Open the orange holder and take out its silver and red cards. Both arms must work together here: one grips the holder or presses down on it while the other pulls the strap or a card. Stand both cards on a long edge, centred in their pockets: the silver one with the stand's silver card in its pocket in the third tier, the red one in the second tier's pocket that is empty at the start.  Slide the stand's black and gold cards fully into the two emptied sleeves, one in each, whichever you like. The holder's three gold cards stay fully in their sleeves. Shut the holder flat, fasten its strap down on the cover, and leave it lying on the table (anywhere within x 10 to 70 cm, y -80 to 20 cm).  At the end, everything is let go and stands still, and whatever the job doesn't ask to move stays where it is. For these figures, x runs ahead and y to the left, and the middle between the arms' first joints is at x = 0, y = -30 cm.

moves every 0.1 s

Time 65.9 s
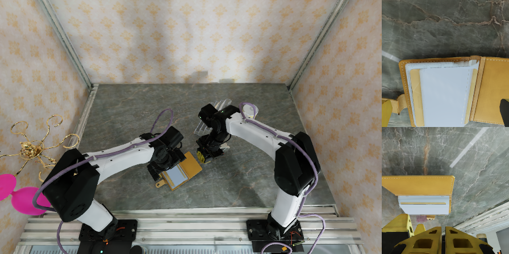C556 R514685332464589472558498419000 L485699333514598511579482559091

R488528490 L499502500
R499536499 L496504500
R504537502 L495506499499501500500
R505534506 L494507499
R504528507 L494507500500502499500
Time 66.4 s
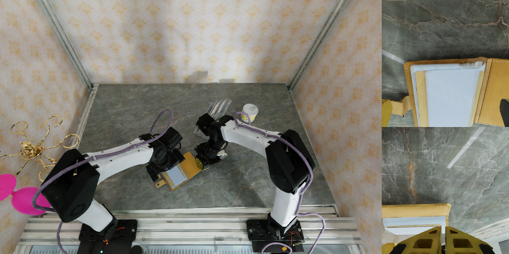C556 R514696331464589470557495418000 L483700332514599510579483559091

R504524506 L495507500
R504520503 L497506499500503499500
R502517501 L501503501500503499500
R501516499 L502503502
R500516498 L503503502
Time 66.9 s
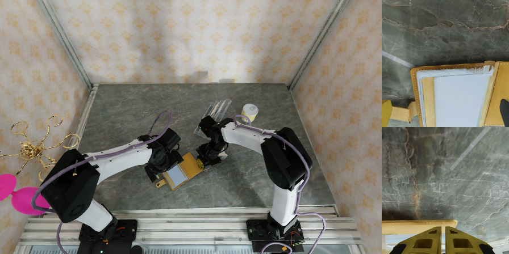C556 R516702333463588471557497418000 L482701332513599511580483558091

R501516497 L503504502
R501515497 L503504502
R501514497 L504505502
R501513497 L504505502
R501510496 L503505502
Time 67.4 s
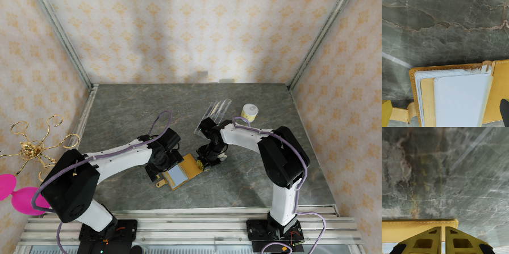C556 R516705334463588471557497418000 L482701333514598511580482557091

R501510496 L503505501
R501510496 L503505501
R501510496 L503505501
R501510496 L503505501
R501510496 L502504500
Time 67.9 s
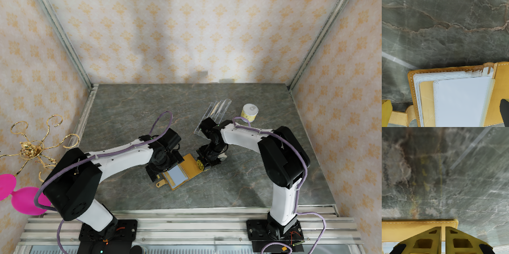C556 R516705334462588471557498418000 L482703333513599511580483557091

R501509496 L502501501
R501510496 L502499501
R501510496
R501509496
R501509496
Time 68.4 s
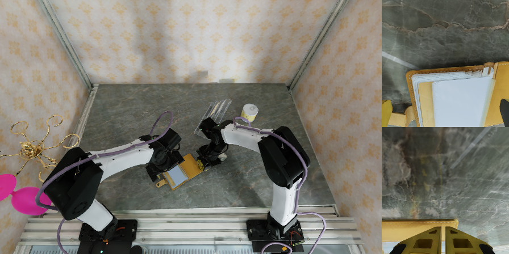C556 R516705334462588471557498418000 L483703333514599510581483557091

R501509496 L503499503
R501509496 L505499505
R501510496 L505499504
R501510496 L505499504
R501509496 L506499504
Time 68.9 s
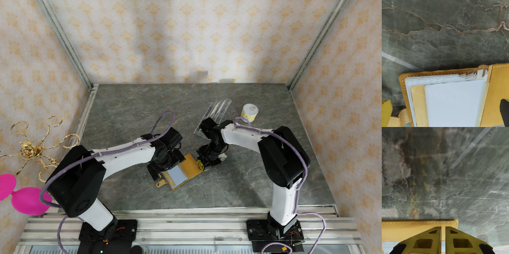C556 R516705334462588471557498418000 L484703334514599510581483557091

R501509496 L506499503
R501509496 L504499502
R501509496 L502499500
R501509496 L502499499
R501509496 L502499499
R501509496 L502499499
R501509496
R501510496
R501509496
R501509496
R501509496 L502500501
R501509496 L504500502
R501509496 L506500503
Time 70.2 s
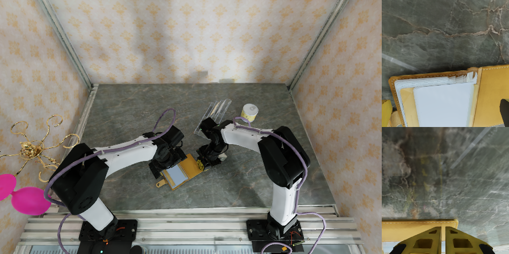C556 R516705334462588471557498418000 L485703336514598510580482557091

R501509496 L506501502
R501510496 L507500502
R501510496 L508499503
R501509496 L510499504
R501509496 L512499505
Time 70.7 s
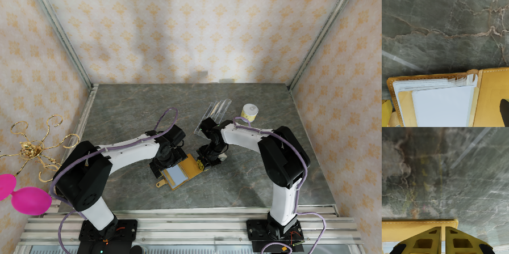C556 R516705334461588471557498418000 L486703336512599508580485558091

R501509496 L511498505502500498500
R502510496 L510498505502500497500
R501510496 L509499504502500497500
R501509496 L507499504502500498500
R501509496 L507499504502501498500
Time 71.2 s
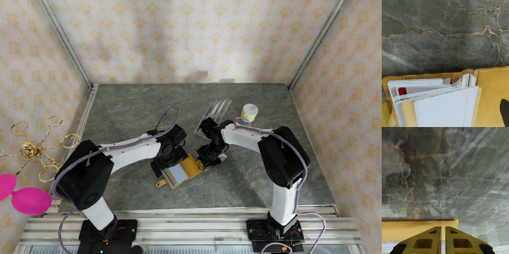C556 R516705334461587471557498418000 L487703337513599508580485558091

R502509496 L507499504502501498500
R502509497 L507499503502500498500
R502510496 L506499503
R501509496 L504499502
R501510496 L502500502
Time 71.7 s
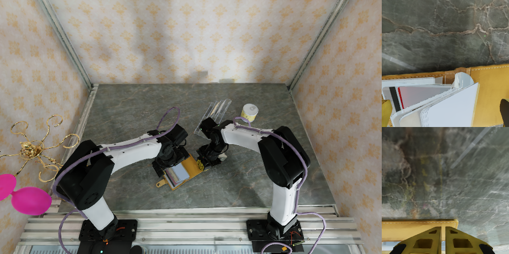C556 R516705334461587471557498418000 L488703338514598510580483557091

R501509496
R502509496
R502509496
R502509496
R501510496
R501510496 L499501499
R501510496 L498501499
R502509497 L498501499
R502509497 L499496499
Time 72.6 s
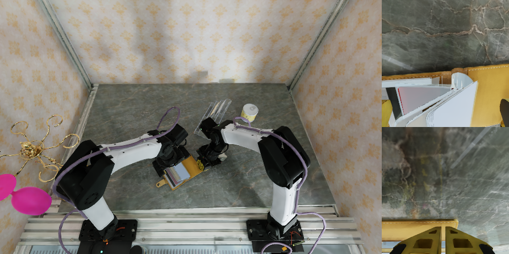C556 R516705334461587471557498418000 L489703338515598511580482557091

R502509496 L501490500
R501509496 L506486501501501499500
R501510496 L511482502502500497500
R506503499 L511477501504500493500
R510496502 L509472501507500489500
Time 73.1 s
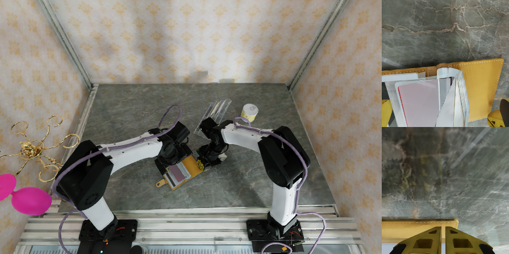C556 R516705334461587471557498418000 L492699340518598513580478556091

R520489510 L509470502508500487500
R530483517 L510470503509500485500
R535478521 L508476503508500487500
R536476521 L505485501507499489500
R536476517499496497500 L505487502507499489500
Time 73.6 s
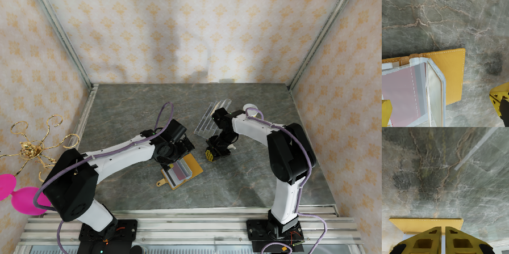C556 R526699344459587474555501417000 L497691342533591524575459552091

R535478513498496497500 L505486503507499489500
R527485504497496496500 L504486503506499491500
R518493496496496496500 L508486506507499488500
R510497491496496496500 L511487508509500486500
R506498492497496496500 L513490509510500483500
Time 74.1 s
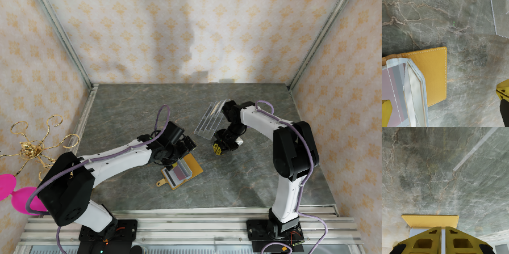C556 R533695348459587473556500417000 L500690344542586530570449549091

R504497494498497497500 L514490510511500483500
R504497496499498497500 L512488510510499485500
R504497496499498497500 L510487510508499489500
R503498497499498497500 L509488510506499492500
R502499498 L507492508505499494500
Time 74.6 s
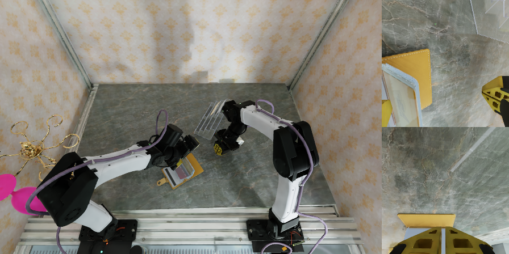C556 R534695347462588471557498418000 L505689347553576537562435544091

R502500498 L506498507503499496500
R501501498 L505503506
L504506505
L502503503
L502498503
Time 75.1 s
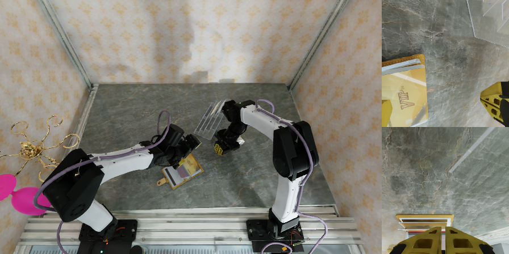C556 R534694347463588470558497418000 L506691349554575538561434544091

L501495502
L501496501
L500496501
L500496501
L500497501
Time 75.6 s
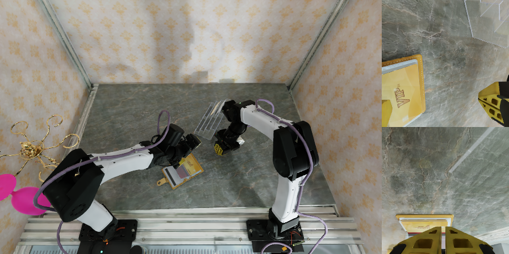C556 R534694347463588470558497418000 L506691349554575539561434544091

L500497500
L500498500
hold
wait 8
L489492491
L478486482
